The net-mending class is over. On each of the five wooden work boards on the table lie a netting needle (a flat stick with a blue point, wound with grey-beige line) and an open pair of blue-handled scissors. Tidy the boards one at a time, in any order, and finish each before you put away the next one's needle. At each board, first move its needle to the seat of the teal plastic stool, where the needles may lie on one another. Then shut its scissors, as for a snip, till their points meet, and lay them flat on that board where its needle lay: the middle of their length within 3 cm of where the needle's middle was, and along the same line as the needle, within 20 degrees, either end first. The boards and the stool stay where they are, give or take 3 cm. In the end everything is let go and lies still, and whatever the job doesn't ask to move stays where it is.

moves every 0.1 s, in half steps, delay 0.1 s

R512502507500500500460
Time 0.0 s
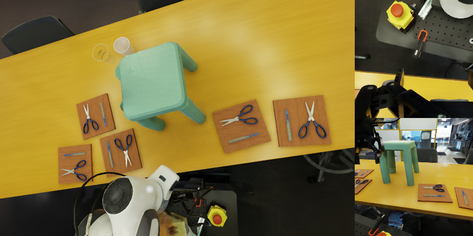C576 R461677200514595471403507477084e447581104

R524506516502500501460
R556512534504500501462
R585518553506500502472
R614524571506500502481
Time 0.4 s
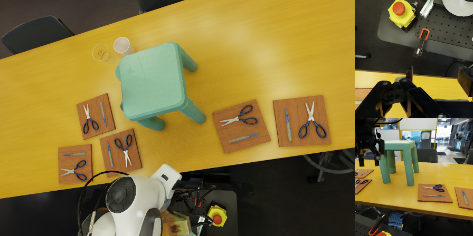C576 R465678203514595473403508477051e448580107

R633528585505500504491
R644532593505502504500
R649534597505502504500
R651536598507502503500
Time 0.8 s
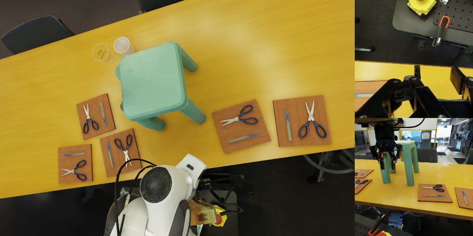C576 R483683214511597477402506479042e450575119

R653538599507502503500
R653540599507504503500
R653542599509504504500
R650544600509504504500
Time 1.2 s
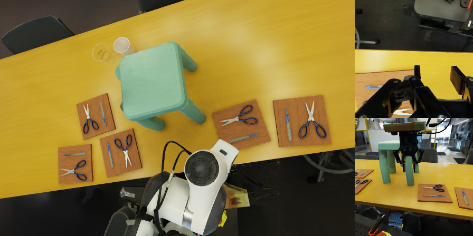C576 R504688226509598483402506483042e454573137

R649546599511506504500
R649550599511506504500
R650552600511506504500
R650556600511504504500
